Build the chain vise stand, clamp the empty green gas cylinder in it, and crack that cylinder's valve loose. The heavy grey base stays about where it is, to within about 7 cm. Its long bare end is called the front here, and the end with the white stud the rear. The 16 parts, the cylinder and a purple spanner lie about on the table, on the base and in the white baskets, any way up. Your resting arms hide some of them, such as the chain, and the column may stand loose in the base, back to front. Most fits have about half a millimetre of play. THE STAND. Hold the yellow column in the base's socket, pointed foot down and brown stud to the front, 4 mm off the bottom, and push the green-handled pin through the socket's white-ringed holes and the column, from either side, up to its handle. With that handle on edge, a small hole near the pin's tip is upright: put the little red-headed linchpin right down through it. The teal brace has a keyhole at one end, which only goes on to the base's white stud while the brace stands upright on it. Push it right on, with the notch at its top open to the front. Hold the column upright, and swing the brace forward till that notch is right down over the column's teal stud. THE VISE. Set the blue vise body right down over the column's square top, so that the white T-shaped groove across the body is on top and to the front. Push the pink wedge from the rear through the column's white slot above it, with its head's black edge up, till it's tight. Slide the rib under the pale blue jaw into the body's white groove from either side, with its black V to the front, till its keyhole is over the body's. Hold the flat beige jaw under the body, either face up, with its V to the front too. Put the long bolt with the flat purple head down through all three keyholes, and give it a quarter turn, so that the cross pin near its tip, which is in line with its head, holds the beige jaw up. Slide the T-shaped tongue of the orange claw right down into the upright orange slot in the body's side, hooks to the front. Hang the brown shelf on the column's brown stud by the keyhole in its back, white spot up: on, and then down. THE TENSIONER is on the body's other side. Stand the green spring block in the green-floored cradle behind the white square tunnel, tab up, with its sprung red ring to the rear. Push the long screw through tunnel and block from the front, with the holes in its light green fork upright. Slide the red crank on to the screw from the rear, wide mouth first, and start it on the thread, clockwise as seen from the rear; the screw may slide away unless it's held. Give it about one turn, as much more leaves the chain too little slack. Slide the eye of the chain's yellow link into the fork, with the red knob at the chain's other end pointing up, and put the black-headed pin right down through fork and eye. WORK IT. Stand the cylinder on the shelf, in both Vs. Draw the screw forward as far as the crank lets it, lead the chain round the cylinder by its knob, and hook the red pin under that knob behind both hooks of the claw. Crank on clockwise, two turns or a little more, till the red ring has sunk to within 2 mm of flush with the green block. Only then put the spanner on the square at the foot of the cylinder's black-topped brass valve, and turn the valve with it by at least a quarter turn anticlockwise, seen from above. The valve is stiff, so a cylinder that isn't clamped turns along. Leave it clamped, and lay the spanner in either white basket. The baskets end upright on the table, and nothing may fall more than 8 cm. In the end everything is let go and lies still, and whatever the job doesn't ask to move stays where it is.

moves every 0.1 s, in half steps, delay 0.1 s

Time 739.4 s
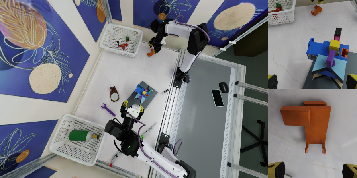C576 R538695387480598492547502412056 L498646263522543588595513470071

R479502493489502506500 L505500505510508504500
R483504495491500507500 L505500505508506499500
R488502496493500503500 L505500505508506499500
R493500495 L506500503509506497500
L506500503506504499500
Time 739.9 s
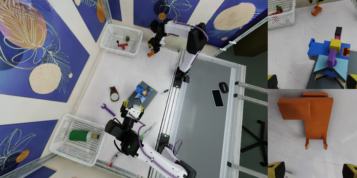C576 R535695386477597488546500411056 L498646263522542588594516469071

L504498503
R503502496
R503502496
hold
hold
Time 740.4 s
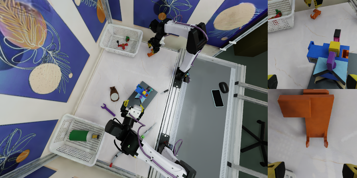C576 R535695386477596488546500411056 L498646263524539589593517468071

hold
R498518498
R495534493
R493548491500498500500
R489554490
R485548493
R484536499503498505500
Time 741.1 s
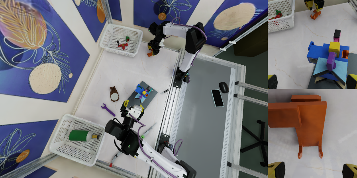C576 R536701384479597485546496411056 L499645263524539589593517468071

R484530501505500505500
R485528504505500505500
R488528500
R488528500
R488530498
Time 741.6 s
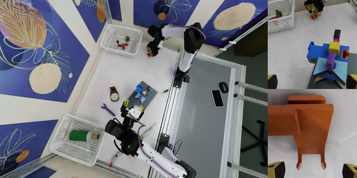C576 R534705384478597486545497411056 L499645263524539589593517468071

R488526498
R490520498
R492514501
R494512501
R494512499
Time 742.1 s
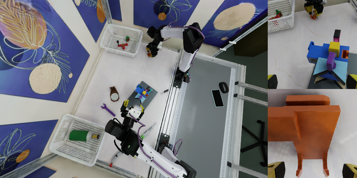C576 R533707384478597486545497411056 L499645263524539589593517468071

R496510499
R496506499
hold
hold
hold
